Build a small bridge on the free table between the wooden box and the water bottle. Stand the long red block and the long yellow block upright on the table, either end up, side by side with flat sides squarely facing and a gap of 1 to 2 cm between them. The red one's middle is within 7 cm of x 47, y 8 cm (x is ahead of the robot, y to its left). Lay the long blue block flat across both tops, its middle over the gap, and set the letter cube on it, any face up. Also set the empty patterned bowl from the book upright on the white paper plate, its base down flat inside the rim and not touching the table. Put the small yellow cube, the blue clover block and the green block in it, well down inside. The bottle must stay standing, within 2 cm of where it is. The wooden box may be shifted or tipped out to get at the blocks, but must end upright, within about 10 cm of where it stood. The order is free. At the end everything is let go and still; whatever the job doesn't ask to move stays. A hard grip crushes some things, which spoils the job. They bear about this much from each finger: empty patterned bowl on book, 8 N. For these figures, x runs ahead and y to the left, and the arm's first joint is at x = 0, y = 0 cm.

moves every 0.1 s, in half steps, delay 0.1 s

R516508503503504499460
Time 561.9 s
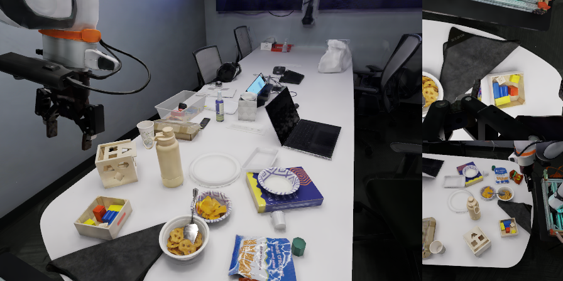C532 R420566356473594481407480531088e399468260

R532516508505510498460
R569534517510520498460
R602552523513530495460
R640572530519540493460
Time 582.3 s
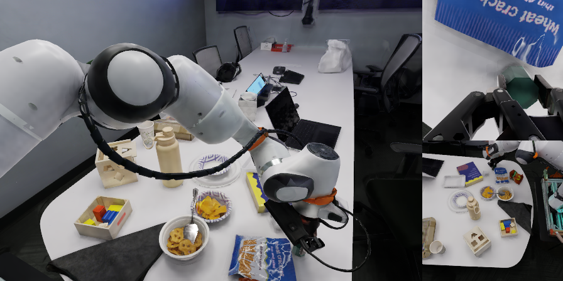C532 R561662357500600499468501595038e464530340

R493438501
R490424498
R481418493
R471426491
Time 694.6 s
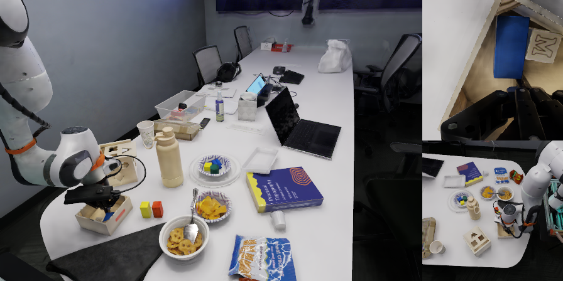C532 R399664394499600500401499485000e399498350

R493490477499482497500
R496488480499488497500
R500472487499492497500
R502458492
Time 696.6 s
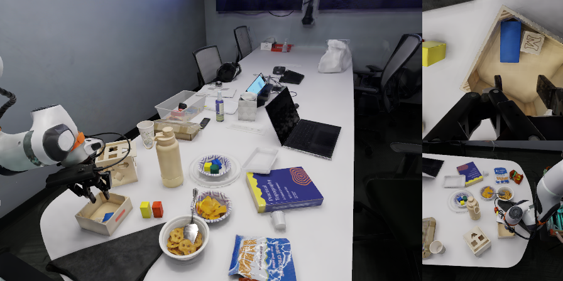C532 R400645393516599498402515484045e385485334

R502498492
R502498492
R499498493
R497496497
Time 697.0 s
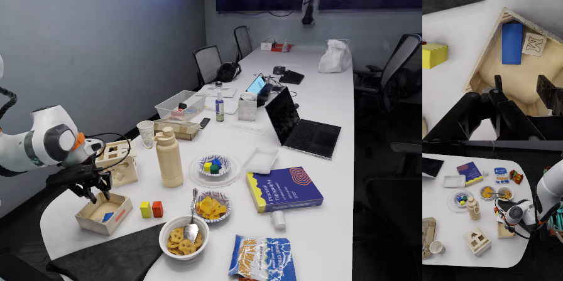C532 R400645392516599498402516485045e385485334

R496496498
R498496499
R497496501
R497496501
R497496501
R497496501
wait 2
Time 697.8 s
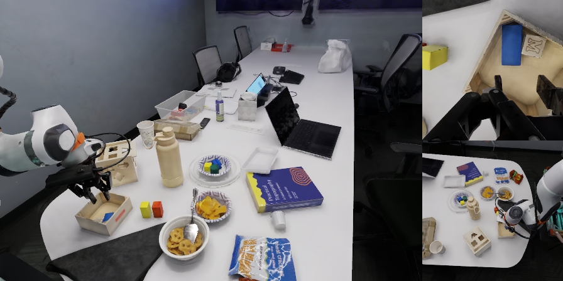C532 R400645392516599498402516485045e385484334

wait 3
R506516496498500504500
R510530493497500507500
R514552493497500507500
R518572495498500508500
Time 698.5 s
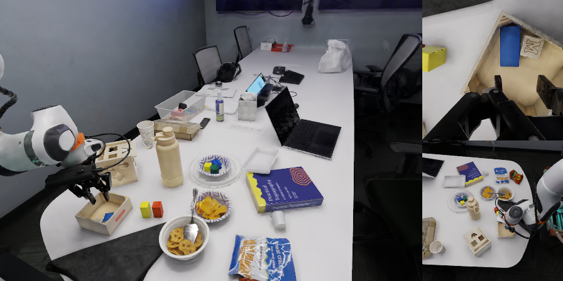C532 R400646391515599496402514485045e386485335

R516574503
R511570510
R506554516
R502538521
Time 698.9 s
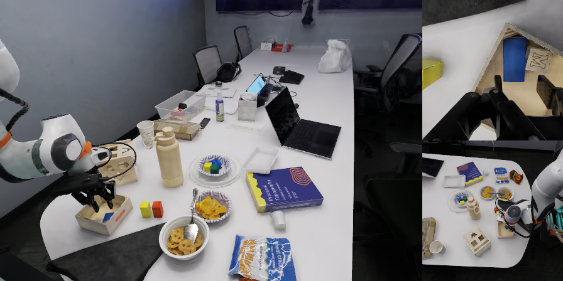C532 R403653388513599494402512485045e388488340

R499528522
R500520520
R501518518
R501518518
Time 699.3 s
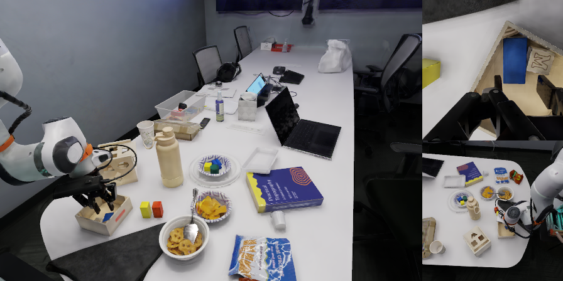C532 R402654389513599494402512485045e388490341

R502518514
R502516510
R502510505
R499504502
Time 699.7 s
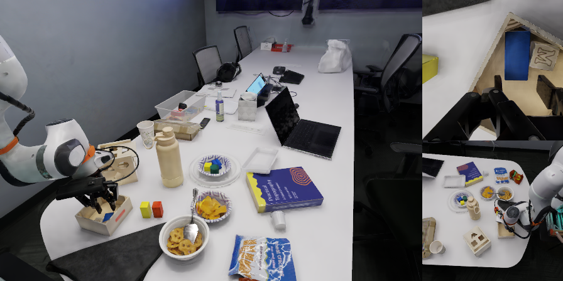C532 R403656391512599496402511485045e388492343

hold
R498496499
R498494499
R501494498
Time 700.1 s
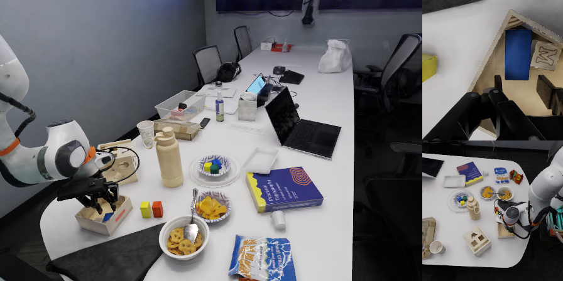C532 R402657391512599497402511485045e388493344

R499494497
R499494497
R499494497
R499494497
R499494497
R501504498
R502512496
R504524495
R505534494
R507540494
R508542497
R506536501
R505528504
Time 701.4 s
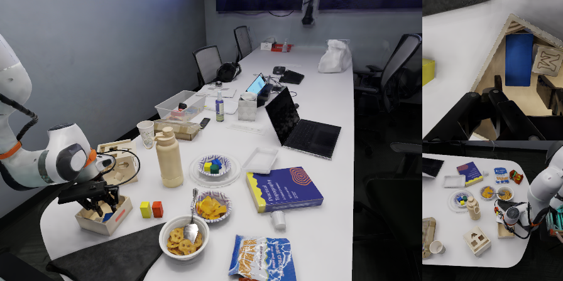C532 R403660390512599496402511485045e388494345

R502522505500500500460
R502518505500500500460
R502516505500500500460
R502516505500500500468
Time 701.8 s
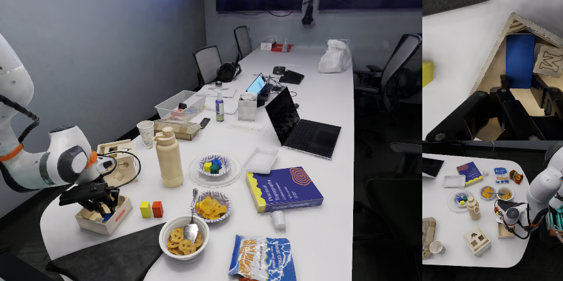C532 R403661390512599496402511485030e389496346

R503516503500500500471
R501516503498500499471
R502502496498500499471
R501488489
R501458494
R499428497
R498406499
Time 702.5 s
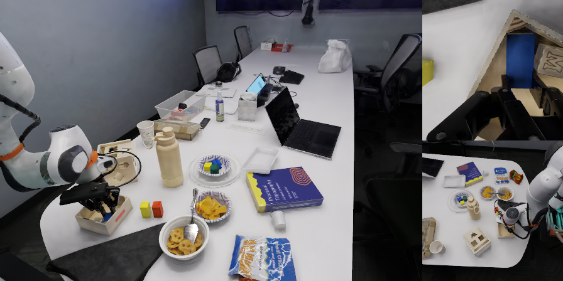C532 R403660392512599497402511486030e389494345

R496394494
R493404486
R495420478
R497446472
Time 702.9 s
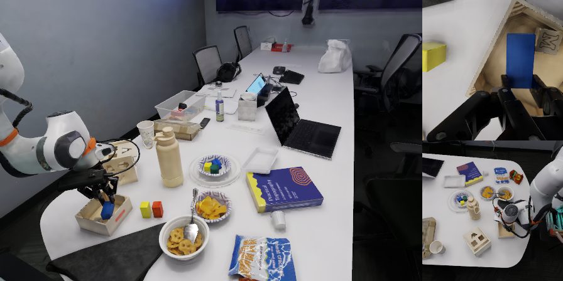C532 R403648395511599498402511487030e389488340

R499464469495498497490
R501476470495498497490
R500482471495498497490
R499482473
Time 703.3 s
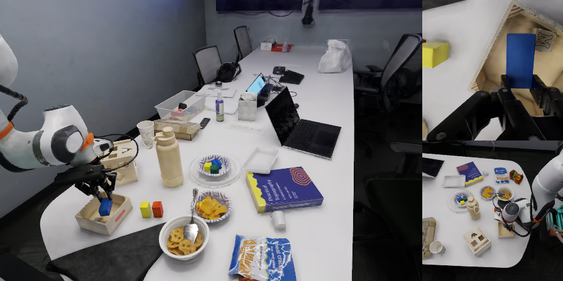C532 R403646395511599498402511486030e390485337

R500482476
R498482479
R498484486
R497490492
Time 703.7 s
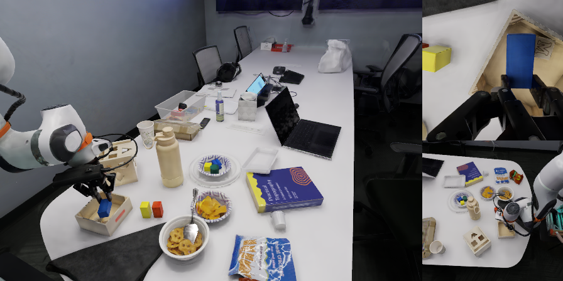C532 R403645392512599497402512484030e390484335

R499496497
hold
R501504503
R501506503
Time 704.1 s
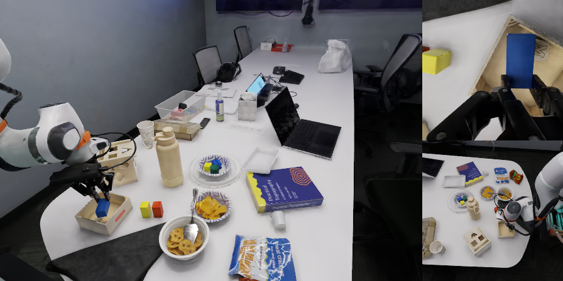C532 R403643391512599496402511485030e390482333

R501506503
R501506503
R501506503
R501506503
R501506503
R500506504
R500504504
R499502506
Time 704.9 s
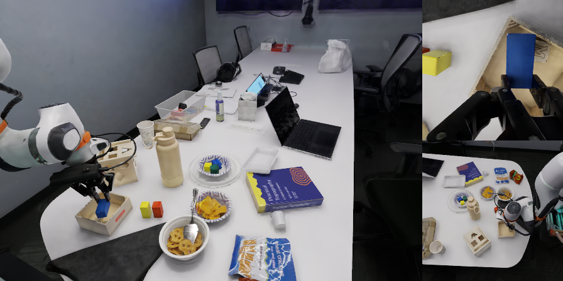C532 R403644391512599496402512485029e390483334

R499502506
R499500506
R499500506
R498500504
hold
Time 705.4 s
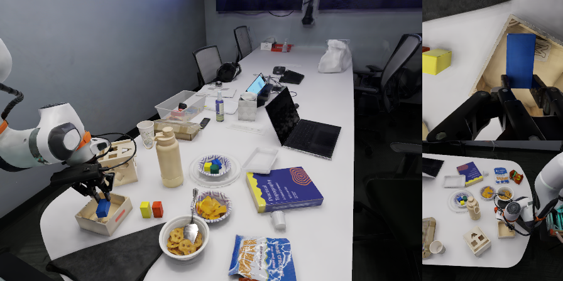C532 R403644391512599496402512485029e390483334

hold
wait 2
R507496499500490500490
R515490500501480503490
R531480499503460503490
